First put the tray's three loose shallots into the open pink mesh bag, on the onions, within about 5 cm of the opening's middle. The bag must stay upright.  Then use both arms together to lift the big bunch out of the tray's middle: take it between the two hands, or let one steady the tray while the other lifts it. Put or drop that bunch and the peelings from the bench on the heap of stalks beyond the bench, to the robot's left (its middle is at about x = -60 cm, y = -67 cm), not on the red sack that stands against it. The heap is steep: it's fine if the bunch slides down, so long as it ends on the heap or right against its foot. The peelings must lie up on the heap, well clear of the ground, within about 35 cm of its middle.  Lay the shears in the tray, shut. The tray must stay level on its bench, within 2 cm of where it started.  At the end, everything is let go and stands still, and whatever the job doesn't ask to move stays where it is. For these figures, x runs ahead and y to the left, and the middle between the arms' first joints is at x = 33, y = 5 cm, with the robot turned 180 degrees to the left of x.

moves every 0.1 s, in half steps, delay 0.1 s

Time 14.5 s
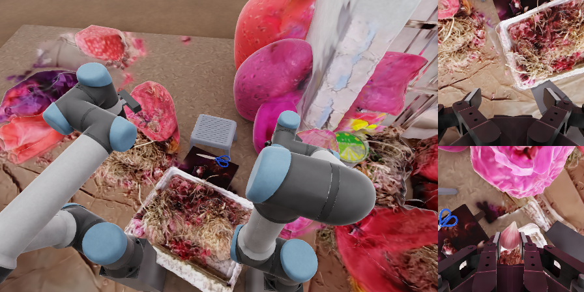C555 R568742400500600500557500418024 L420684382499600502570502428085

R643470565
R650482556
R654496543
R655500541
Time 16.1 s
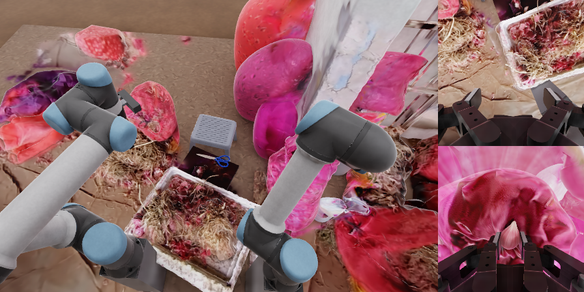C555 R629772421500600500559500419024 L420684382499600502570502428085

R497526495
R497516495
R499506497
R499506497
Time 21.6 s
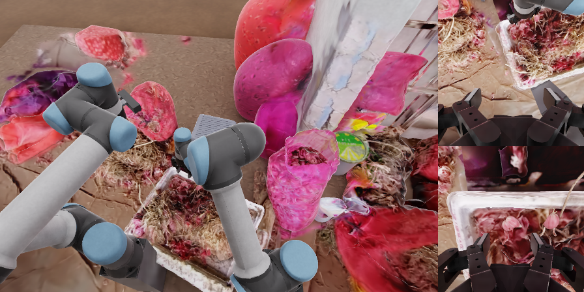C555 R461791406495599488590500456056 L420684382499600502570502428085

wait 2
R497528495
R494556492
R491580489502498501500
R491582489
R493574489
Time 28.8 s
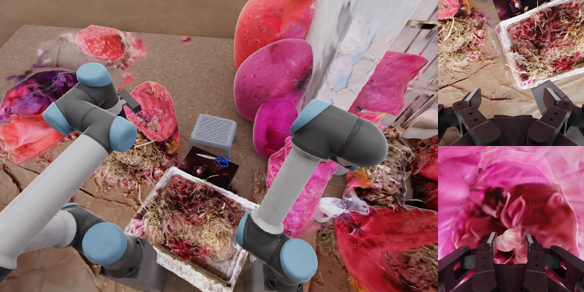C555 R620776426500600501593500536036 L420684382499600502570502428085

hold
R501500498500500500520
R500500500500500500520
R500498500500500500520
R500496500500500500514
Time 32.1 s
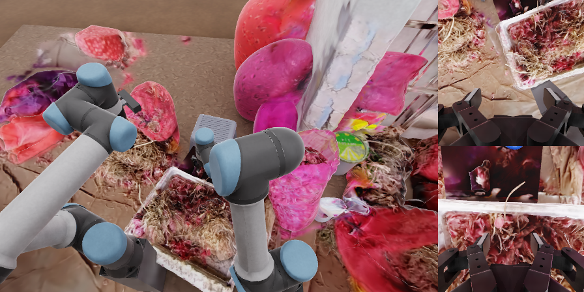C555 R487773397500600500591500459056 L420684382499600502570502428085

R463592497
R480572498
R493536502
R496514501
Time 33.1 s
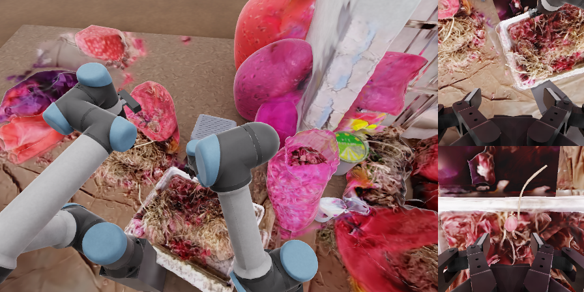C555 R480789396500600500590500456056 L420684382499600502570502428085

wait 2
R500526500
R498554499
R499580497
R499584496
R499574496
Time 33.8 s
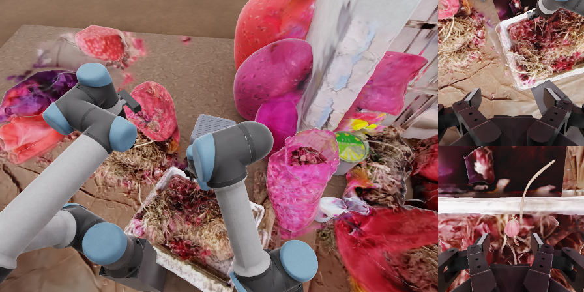C555 R480799396500600500590500456056 L420684382499600502570502428085

R499562496
R499542497
R501530498
R501520498
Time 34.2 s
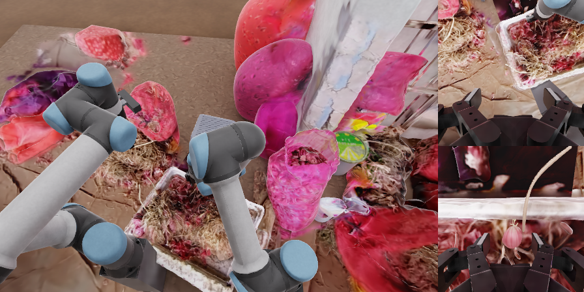C555 R479809396500600500590500456056 L420684382499600502570502428085

R501520498
R501514498
R500508500
hold
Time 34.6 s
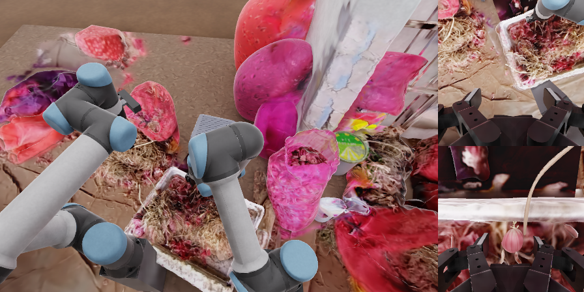C555 R479812396500600500590500456056 L420684382499600502570502428085

hold
R501504498
R501504498
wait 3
R500500500500498500460
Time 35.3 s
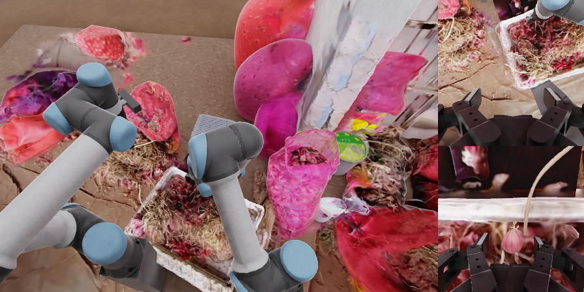C555 R479812396500600500590500456056 L420684382499600502570502428085

R500500500500498500460
R500500500500500500460
R500498500500500500460
R500498500500500500470
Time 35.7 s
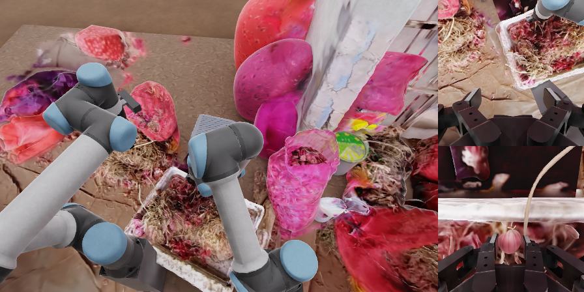C555 R479812396500600500590500457030 L420684382499600502570502428085

R500498500500500500470
R500498500500500500470
hold
R500470500
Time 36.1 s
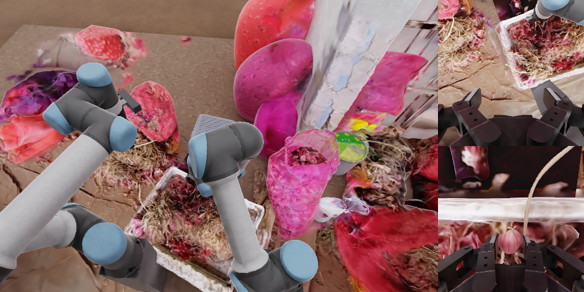C555 R479812395500600500590500457030 L420684382499600502570502428085

R500440500
R506396502
R512376502
R542364505502502501490
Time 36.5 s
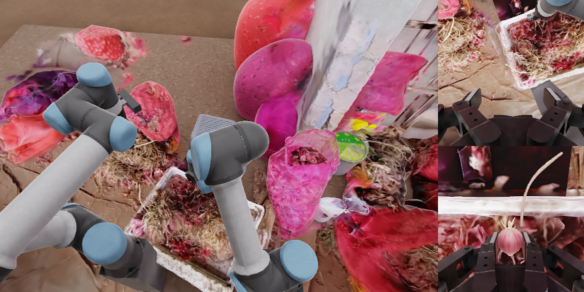C555 R480800395500600499590500457030 L420684382499600502570502428085

R568368509
R603386514503506499490
R619402515501506498490
R634418515500508500490
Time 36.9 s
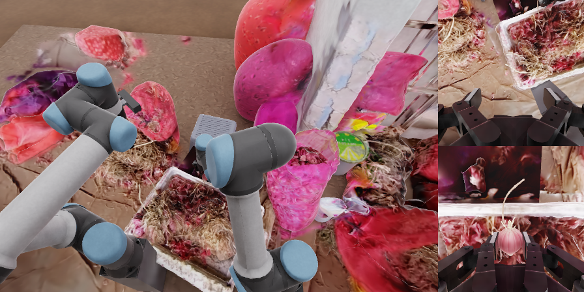C555 R493778397500600500589500455030 L420684382499600502570502428085

R636420516500506500490
R637422517500508500490
R636422516501506498490
R638422515500508500490
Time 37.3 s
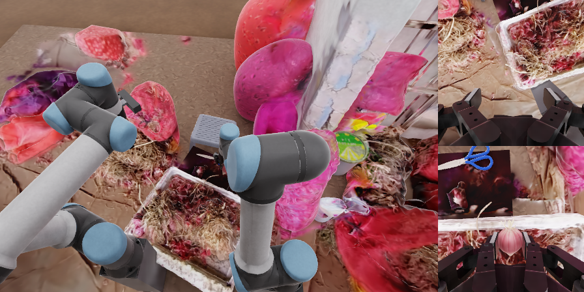C555 R520761400500600500587500451030 L420684382499600502570502428085

R636424514502506501490
R638424515502508501490
R638426515501506498490
R642434516501508498490
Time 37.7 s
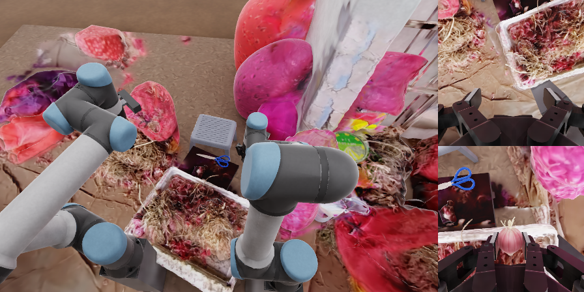C555 R545748403500600500585500447030 L420684382499600502570502428085

R645440519500506500490
R648450522
R650456525500504500490
R651470527
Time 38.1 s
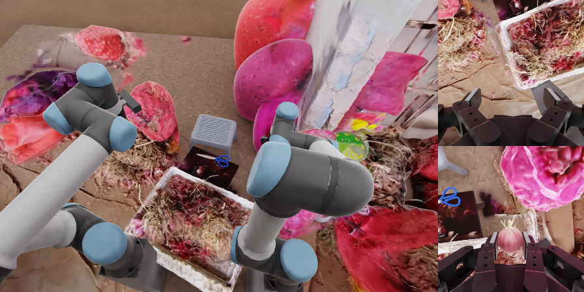C555 R572738406500600500584500445030 L420684382499600502570502428085

R655476528
R657490529
R657496529
R643518527
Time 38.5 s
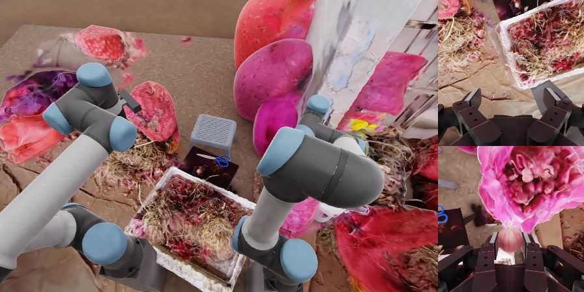C555 R596736411500600500583500444030 L420684382499600502570502428085

R633534526
R593570517
R561592511
R525610502
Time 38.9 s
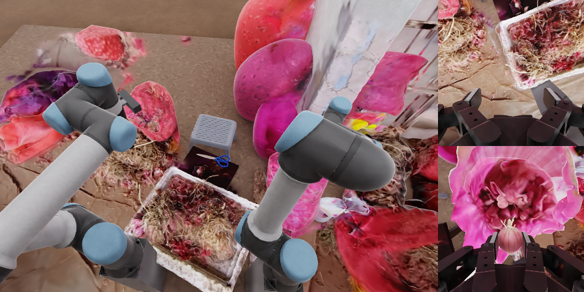C555 R617743415500600500583500444030 L420684382499600502570502428085

R513612500
R503610497
R501606496
R501582496
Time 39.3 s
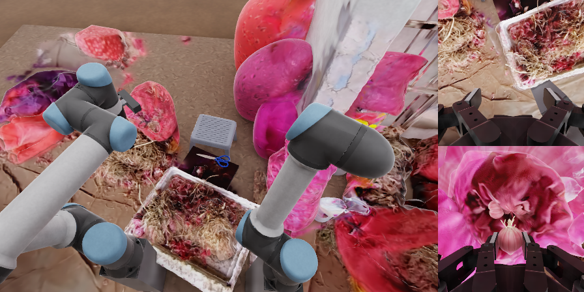C555 R619763416501600501583500444030 L420684382499600502570502428085

R501562496
R501542496
R501538496
R501522496
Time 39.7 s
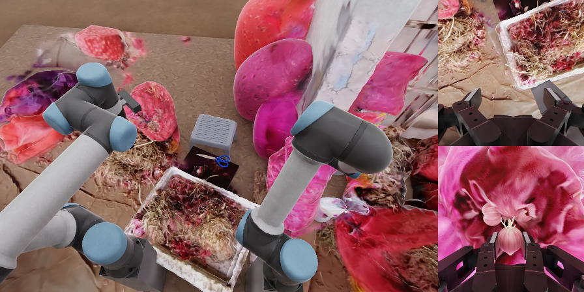C555 R619774416501600501583500444030 L420684382499600502570502428085

R501512496
R501504496
R501504496
R501502496
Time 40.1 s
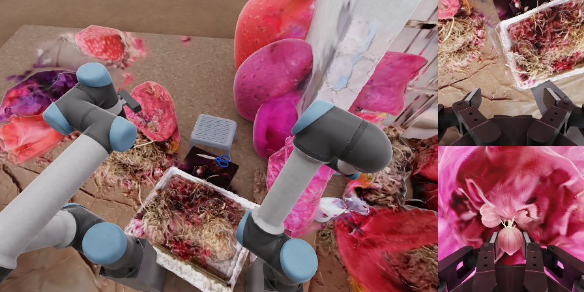C555 R619776416500600500583500444030 L420684382499600502570502428085

hold
hold
hold
hold
R500500500500500500540 L516524490497508497460
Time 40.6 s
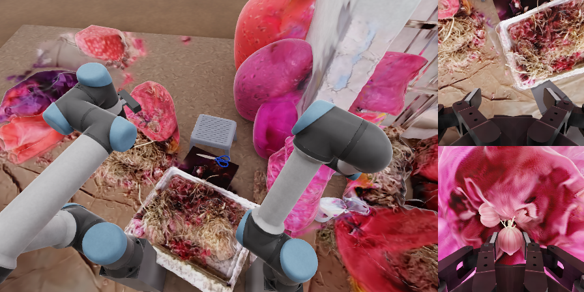C555 R619776416500600500583500444030 L420684382499600502570502428085

R500500500500500500540 L531550483495514496460
R500498500500500500540 L545576472494522494460
R500498500500500500531 L549582472492524493460
R500480500500500500520 L552586468492526493460
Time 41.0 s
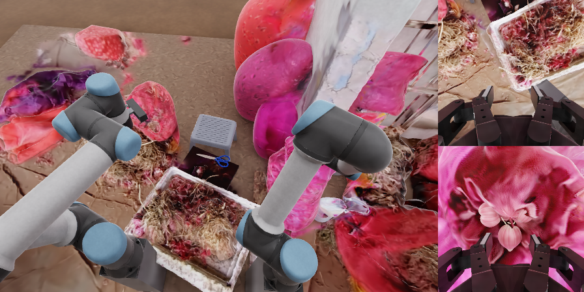C555 R619776416500600500583500444055 L426694378502600499563498422048

R500462500500500500509 L554586469490526493460
R500424500 L553586466492526493466
R501400503 L552586468490526493482
R503366503 L553586466492526493500
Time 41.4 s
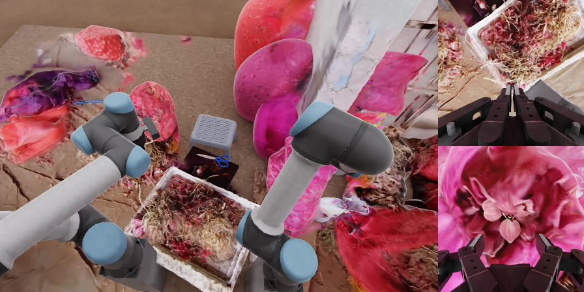C555 R619768415500600500583500444070 L435709373506600492549491413003

R501352503 L552588468490526493500
R476358484504484501500 L553588466492526493500
R453374464503470503500 L552588468490526493500
R416422435503442509500 L553586466492526493499
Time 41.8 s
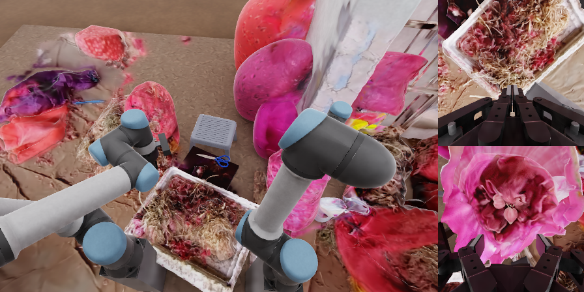C555 R616744413499600500586501449070 L445725367508599486534484407001

R395456420504426514500 L552586468490526493499
R379488407503416516500 L551588466492526493499
R377492406503418516500 L551588466489526494499
R377502404504418514500 L549588465491526495499
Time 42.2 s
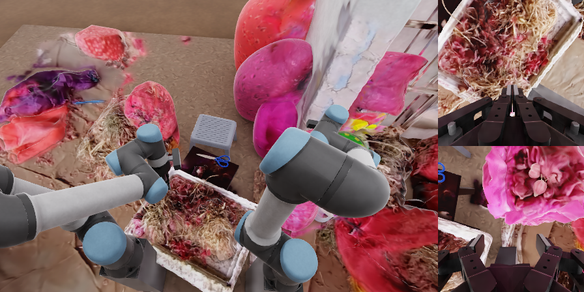C555 R598736398491600499599509492070 L454741361510597479517477404001

R377508404505416516500 L548588467490528493499
R379522405503416516500 L540592467492524493499
R381532405503416516500 L536594465492522493499
R384548408503416516500 L528596465496512499499
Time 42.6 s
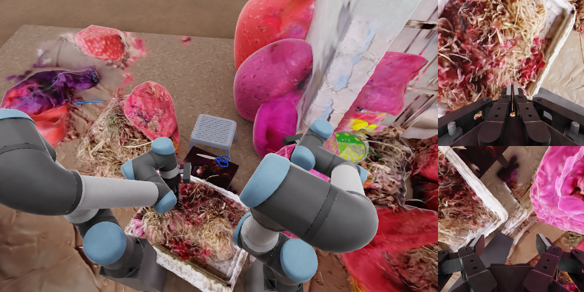C555 R576740380482598494588519543070 L463757356510595472501471404001

R388558410503416516500 L524596466498506499499
R391570413503416516500 L515580471
R396574412503418516500 L509564478
R404586419503420516500 L504534487
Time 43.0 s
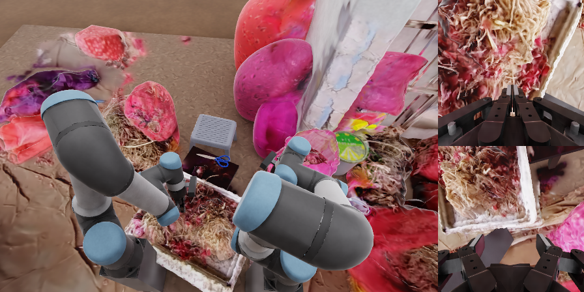C555 R556751363478596484551525582070 L467773350510595470497470405001

R411598423504422514500 L500516494
R429602440501450509500
R444600451501478504500
R466580468
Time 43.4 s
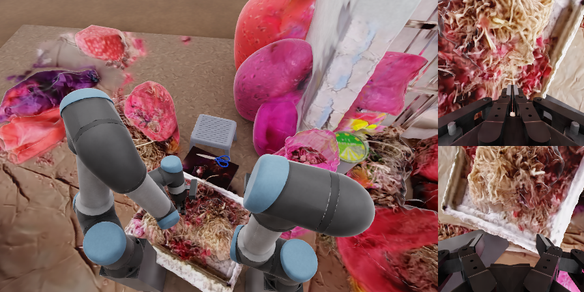C555 R541769350479595477513526596070 L467776349510595470497470405001

R476564478
R490530491
R495512496
hold
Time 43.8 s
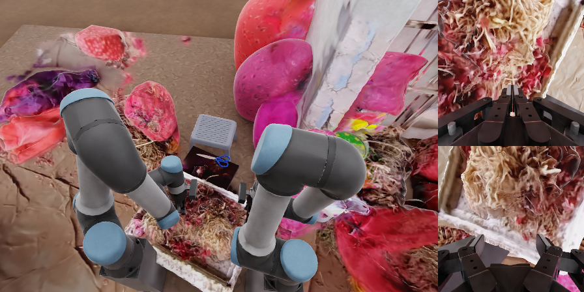C555 R537779346479595477512526596070 L467776349510595470497470405001

hold
hold
R492524493 L503524490
R488550486 L508548482
R482572477500502500500 L511570472
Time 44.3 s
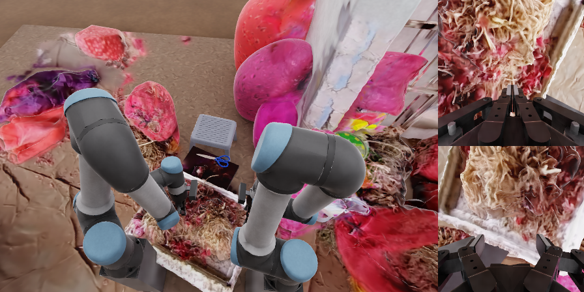C555 R537781346479595477512526596070 L468779348510595470497470405001

R482576477 L513574473
R482572477 L510570476
R485566481 L509564480
R488548486 L507548485
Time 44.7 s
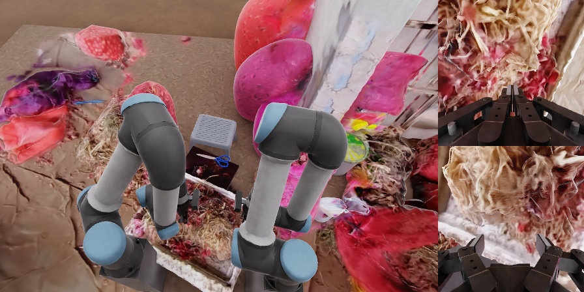C555 R534794342479595478513525596070 L469792344510595470497470405001

R491538489 L506536489
R494524494 L504522493
R496520494 L504518495
R495516496 L506516496
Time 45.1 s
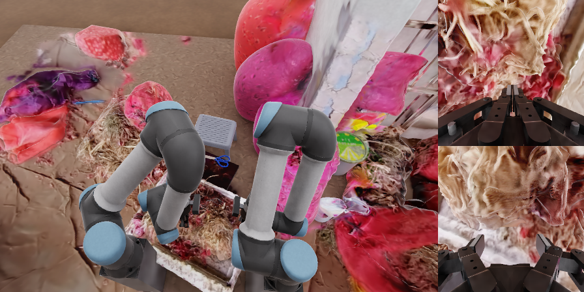C555 R532801340478595477513526596070 L470798342510595470497470405001

R495518496 L506516496
R494518498 L506516496
R494516498 L504516495
R496510499 L505510497
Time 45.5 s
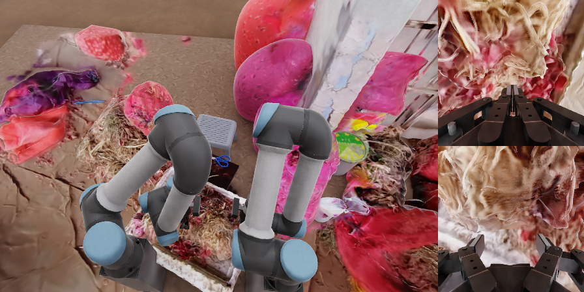C555 R532804339478595477513526596070 L470801341510595470497470405001

R498504499 L504504499
L504500501
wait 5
L502500501
R497502501 L504500501
R496502501 L504500501
R496500501 L504500499
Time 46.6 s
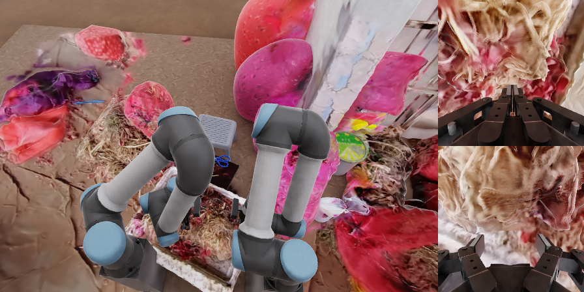C555 R531805339478595477513526596070 L471802340510595470497470405001

R496500499 L504500499
R496500501 L504500499
R496500501 L506500502
R496498501 L506498502
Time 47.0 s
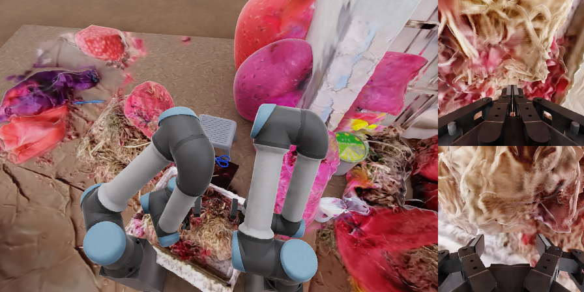C555 R530805339478595477513526596070 L471802340510595470497470405001

R497498501 L506498500
R495498503 L506498500
R495498503 L506500500
R495498503 L506500502
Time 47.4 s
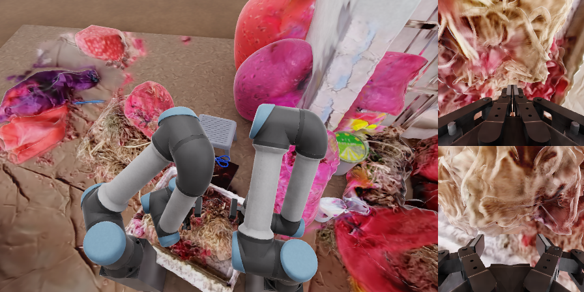C555 R530805339479595477513526596070 L472802340509595470497470405001

R495498503 L508500502
R495498503 L508500502
R495498503 L508498502
R496498501 L510498503
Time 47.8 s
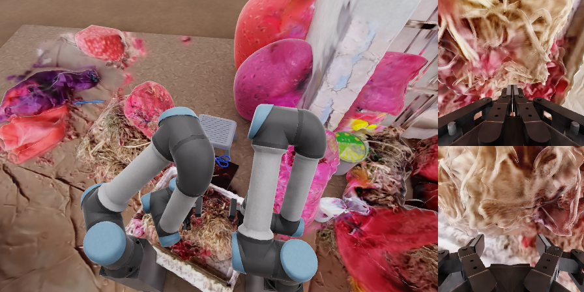C555 R529805339479595477513526596070 L472802340509595470497470405001

R496498501 L510498503
R496498501 L511498504
R494498500 L511498504
R494498500 L511498504
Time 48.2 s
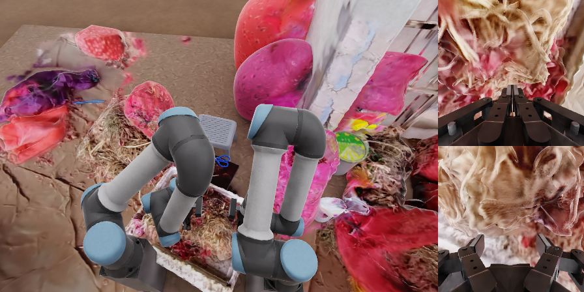C555 R529805339479595477513526596070 L472802340509595469498470405001

R494498500 L511498504
R494498500 L511498504
R494498500 L513498504
R494498500 L513498504
R494496500 L513498504
R494496500 L513498504
R494498500 L513498504
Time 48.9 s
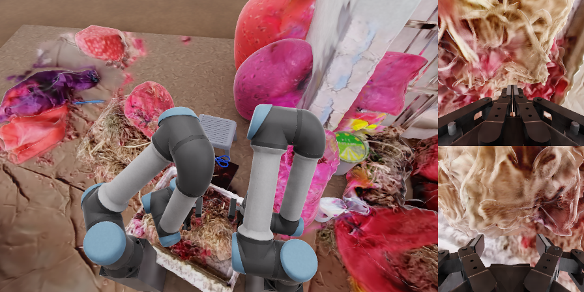C555 R529805340479595477513526596070 L472802340508595469498469405001

R494498498 L513498504
R494498498 L513498504
R494498498 L513498504
R494498498 L513498504
R494494498 L513494504
R494492498 L513492504
R494486500 L513484504
R494482498 L513480504
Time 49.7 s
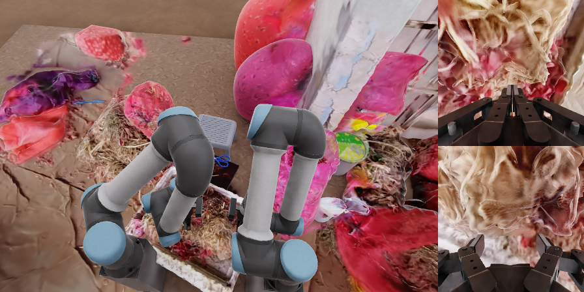C555 R529804340479595478513526596070 L472802340508595469498469405001

R492470498 L515470507
R492462498 L515464507
R492450499 L515450507
R492442498 L516440509
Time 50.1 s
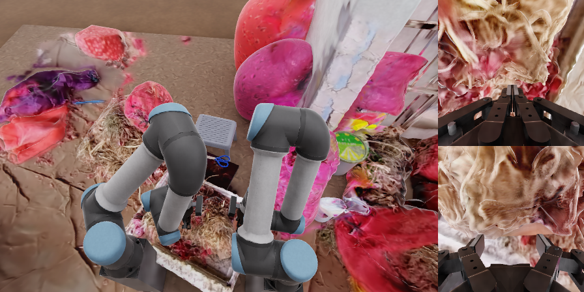C555 R529799340479595478513525596070 L472797340508595469498469405001

R492428499 L516426509
R494418500 L517416512
R494406500 L517404512
R494402500 L517398514
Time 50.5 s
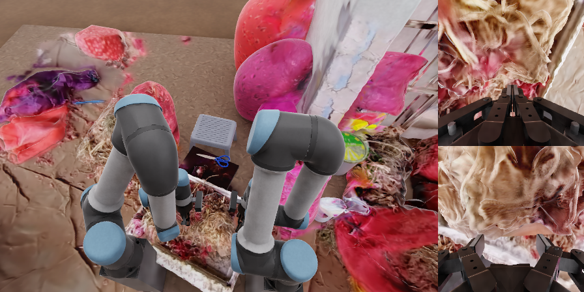C555 R529784341479595477513526596070 L472783341507595469498469405001

R490396505 L513392517502500494499
R485396508 L510390520502500494499
R472400521499502502500 L498394533502502494499
R460408527 L488400544502504494499
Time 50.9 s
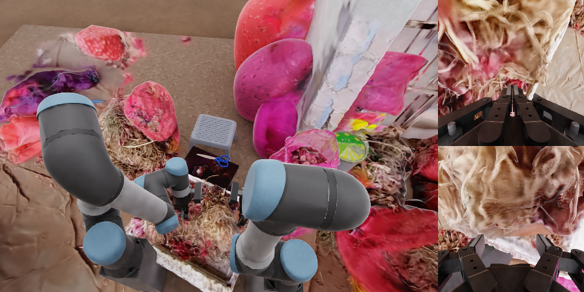C555 R528768343480595477514526596070 L471766342507595469498469405001

R445420539499504502500 L472412560502506494499
R437430545501506503500 L464422568504506495499
R430436549501506504500 L457428575504506493499
R427438550501506504500 L457430576504506493499
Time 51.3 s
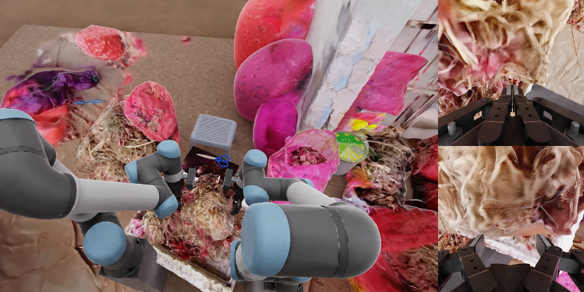C555 R520754351480595478517526595070 L463752352506595468495469405001

R427438552499506504500 L455430576502506494499
R427438552499506504500 L455430576502508494499
R427438552501506504500 L455430576502508494499
R427438552501504504500 L455432576504506495499
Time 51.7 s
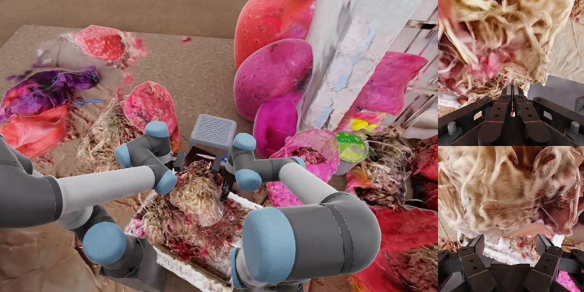C555 R507742362479595479521526594070 L451740365505595468490468406001

R429440551501504504500 L456434572504506495499
R432442548499504504500 L457438568504506495499
R439450539501504504500 L465446558502506494499
R445456535501504504500 L470452553502504494499
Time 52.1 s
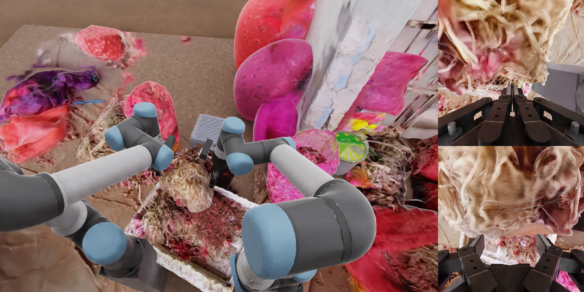C555 R499733370478595479524526594070 L442731376504595468487469406001

R462472519 L488470532
R477486507 L501486517
R486494498 L511496506
R486494498 L511496506
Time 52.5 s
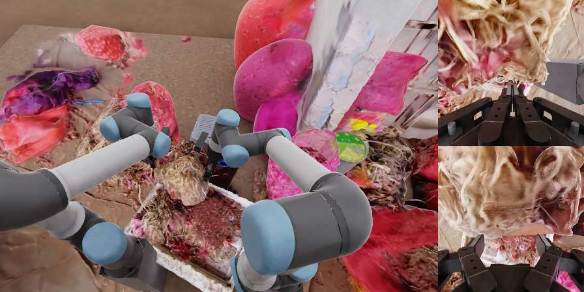C555 R494729374478595480526526593070 L438726380505595468486469406001

R486494498 L511496504
R485494500 L510496503
R485494500 L510496503
R486494498 L511496504
R486494498 L511496504
R486494498 L511496504
R486494498 L511496504
R485494500 L511496504
R477496505 L501498511
R467500511 L493502517
R460502513 L484504522501502496499
R460502514501502504500 L484506522
R460502514 L484504524503504497499
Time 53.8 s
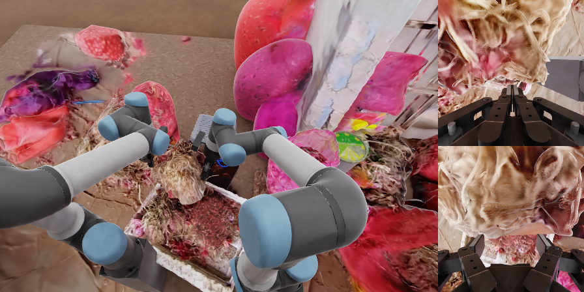C555 R491730375478595480526526593070 L435727383505595468485469406001

R460502514 L484504524
R460502514503500505500 L484504524
R467498511 L493502517
R467498511 L493502517
